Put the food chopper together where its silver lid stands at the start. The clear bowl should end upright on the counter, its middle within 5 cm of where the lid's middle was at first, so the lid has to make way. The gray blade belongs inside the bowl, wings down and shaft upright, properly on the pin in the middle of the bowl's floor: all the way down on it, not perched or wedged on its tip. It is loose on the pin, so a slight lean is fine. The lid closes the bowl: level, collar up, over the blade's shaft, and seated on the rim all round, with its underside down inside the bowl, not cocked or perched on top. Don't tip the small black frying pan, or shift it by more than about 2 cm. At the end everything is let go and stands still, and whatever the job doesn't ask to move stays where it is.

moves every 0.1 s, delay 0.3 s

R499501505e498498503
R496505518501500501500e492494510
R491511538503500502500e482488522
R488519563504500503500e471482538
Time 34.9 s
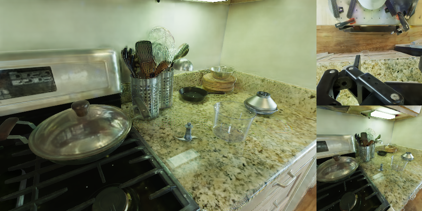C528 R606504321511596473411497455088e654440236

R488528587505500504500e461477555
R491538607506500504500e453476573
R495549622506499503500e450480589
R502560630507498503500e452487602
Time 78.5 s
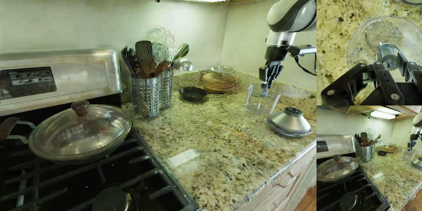C528 R621570419499600497412498452028e634448315

R502513504503500499490
R502510504503500499490
R502507504503500499490
R502506505503500499490
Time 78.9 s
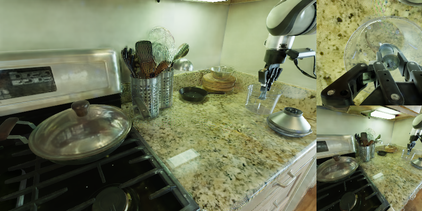C528 R621572419499600497412497452028e634449316

R502505504503500499490
R502505503
R502504502
R502502501
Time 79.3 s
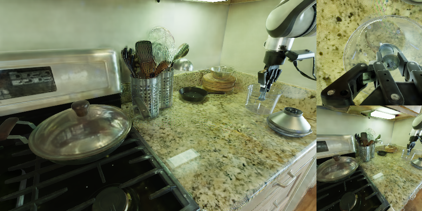C528 R621573419499600498412498452028e634449317

R502500501
hold
hold
hold
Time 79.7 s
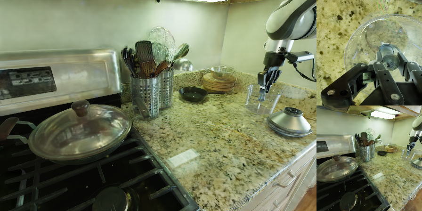C528 R621575420499600499412499452028e634450317

hold
hold
R499501500
R499503500
R500505500
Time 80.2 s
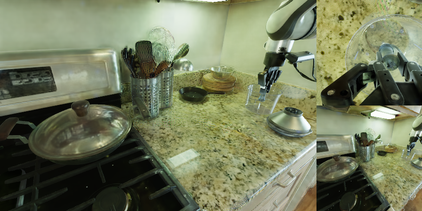C528 R622575420499600500412499452028e634450317

R500507500
R500508500
R500509500
R500510500
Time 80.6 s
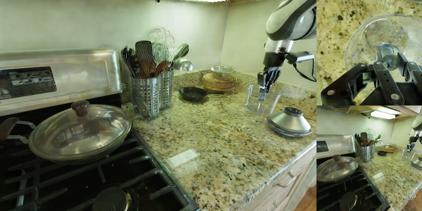C528 R622575420500600500412499452028e633450317

R500510500
R500511500
R500512500
R500510500
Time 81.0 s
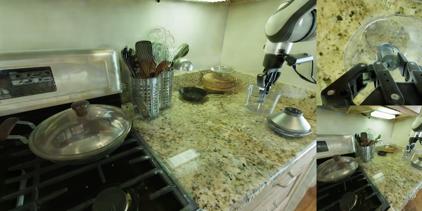C528 R621577420500600500412499452028e633451318

R500511500
R500511500
R500509500
R500507500
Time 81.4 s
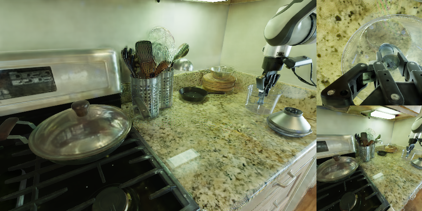C528 R621579420500600500412499452028e633452319

R500504500
R500503500
hold
hold
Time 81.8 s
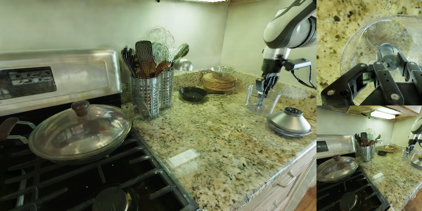C528 R621581420500600500412499452028e633452320

hold
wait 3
R500500500500500500519
R500499500500500500519
R500499500500500500519
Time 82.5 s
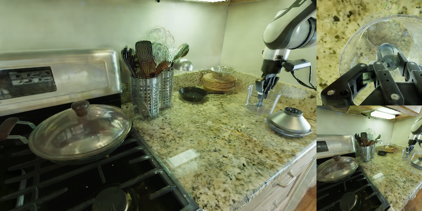C528 R621582420500600500412499452028e633453320

R500499500500500500512
R500484499
R500470499
R501452493
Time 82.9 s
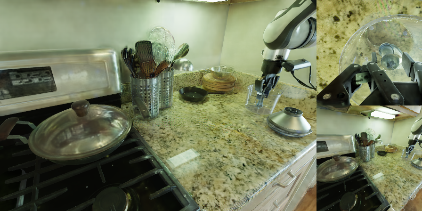C528 R621582420500600500412499452045e633452320

R501438484
R502449467
R503465452
R503483444
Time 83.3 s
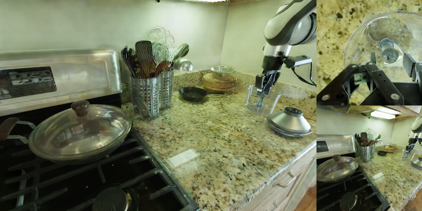C528 R622574421500600502412501452047e633449316

R503495438497500501500
R503499438
R502499443
R502498444
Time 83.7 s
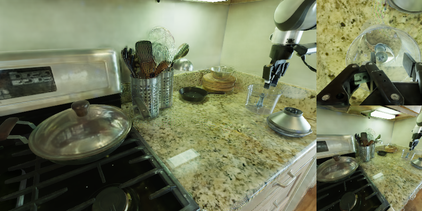C528 R623567411501600500412501452047e634443307

R501496447
R501495452
R500494459
R499494466
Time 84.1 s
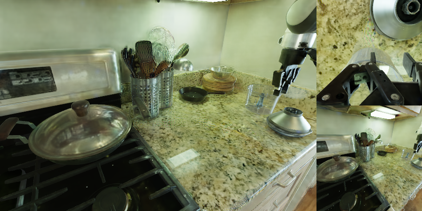C528 R624569396502600499412501452047e634438298

R499494471
R498495476
R498495480
R497495483
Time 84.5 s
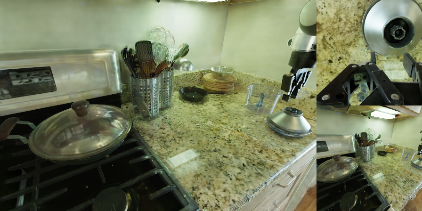C528 R625569388502600499412501453047e634436291

R497495485
R497495485
R497495485
R497495488
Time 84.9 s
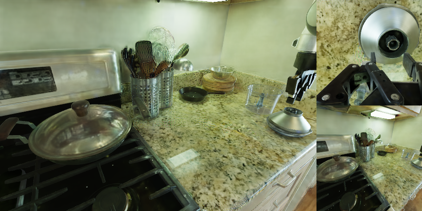C528 R626569383502600499412501453047e634435287

R496494491
R496494494
R496494496
R496495496
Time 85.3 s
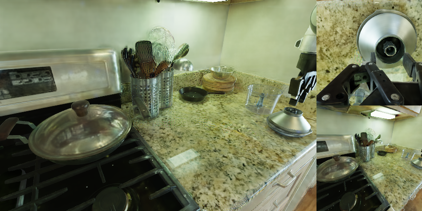C528 R626569380502600499412501453047e634434285

R496495496
R496495497
R498496497
R499498498
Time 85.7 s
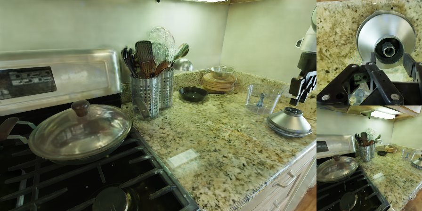C528 R625569379501600500412500453047e634434284

hold
hold
R502501501
R502501501
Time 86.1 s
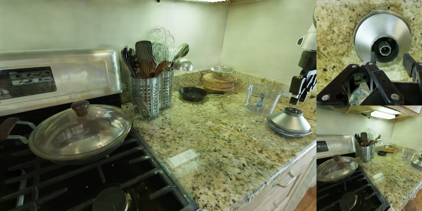C528 R624567379499600500412500452047e634434282

R502501501
hold
hold
hold
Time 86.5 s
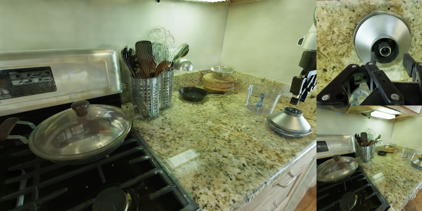C528 R625567378499600500412500452047e634433282

hold
hold
R500501501500500499530
R500501501500500499530
R500510501500500499528
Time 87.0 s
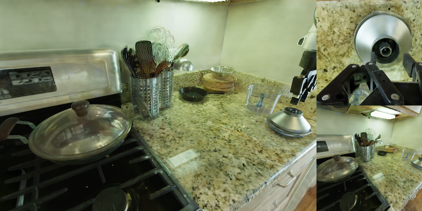C528 R625567378499600500412500452047e634433282

R500517501500500499519
R501522502500501499510
R501519502
R501518502
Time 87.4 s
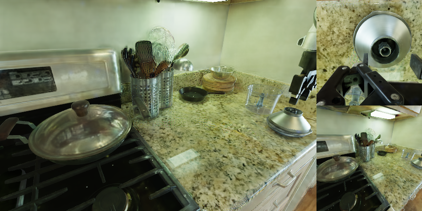C528 R625568378499600500412500452076e634434283

R501515503
R501513503
R502512502
R502512502
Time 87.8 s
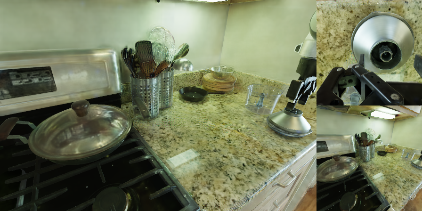C528 R624574378499600499412499452077e634435287

R502512502
R502512502
R502509501
R502506501
